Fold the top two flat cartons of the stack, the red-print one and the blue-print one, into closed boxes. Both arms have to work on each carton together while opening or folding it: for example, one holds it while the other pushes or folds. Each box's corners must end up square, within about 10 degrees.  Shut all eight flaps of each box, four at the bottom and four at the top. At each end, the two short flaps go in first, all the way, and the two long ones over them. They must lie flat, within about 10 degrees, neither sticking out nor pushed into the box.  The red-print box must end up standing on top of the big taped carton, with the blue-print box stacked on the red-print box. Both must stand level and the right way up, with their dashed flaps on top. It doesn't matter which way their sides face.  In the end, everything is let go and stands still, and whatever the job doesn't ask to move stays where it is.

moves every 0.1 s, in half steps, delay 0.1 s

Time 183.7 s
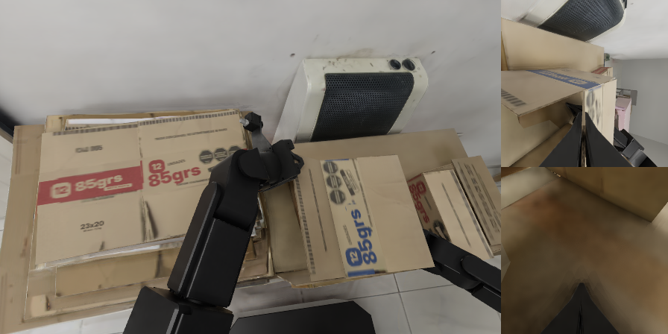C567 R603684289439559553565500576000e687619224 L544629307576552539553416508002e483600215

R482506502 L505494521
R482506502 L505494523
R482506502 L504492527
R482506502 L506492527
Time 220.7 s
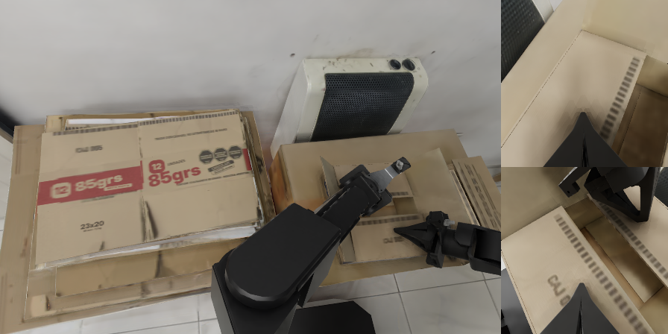C567 R609661280437570534547500588000e699613218 L599661309558570541557500418000e517588250

hold
R518468502 L482470496
R535434507 L465438493
R549404511 L457408488
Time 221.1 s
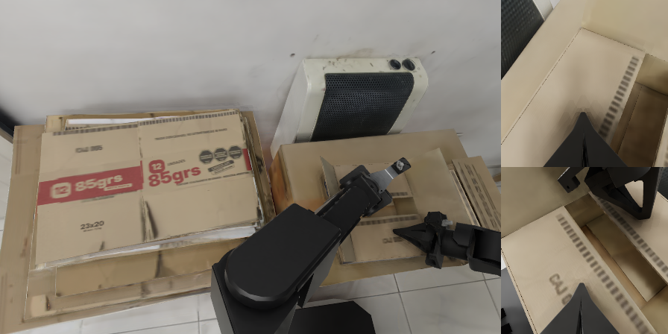C567 R609660279437571532547502588000e700612218 L598661307558571540556500417000e515587250

R567398523506500497500 L445390505
R562402518506500497500 L455388502
R555404513 L465396491
R565434515 L452428481
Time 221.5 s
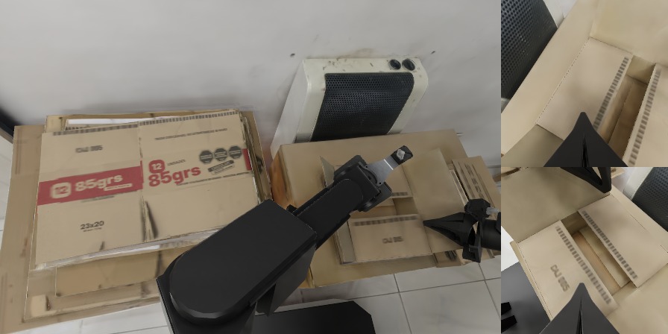C567 R618643282437571532547502588000e709604218 L588645306557572540557500418000e502579247

R582464523 L436456481
R591488526 L420480477
R576498522499506496500 L444484484
R573496524499506496500 L450482483
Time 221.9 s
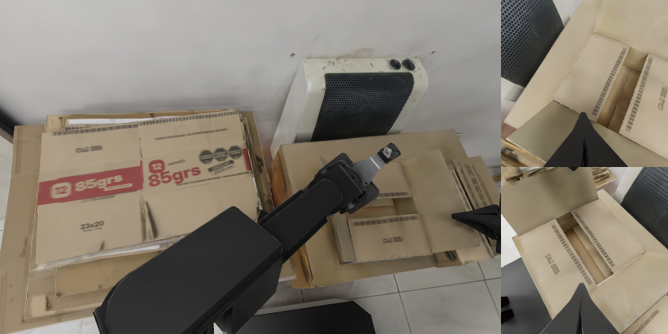C567 R629636284436570532545500589000e716595217 L576639303557571541557501418000e491574242

R576490520 L444478478
R597490529501506496500 L433476475
R581490527501506494500e524466485 L437480489
R565514527502506500500e510490487 L451502489504498497500
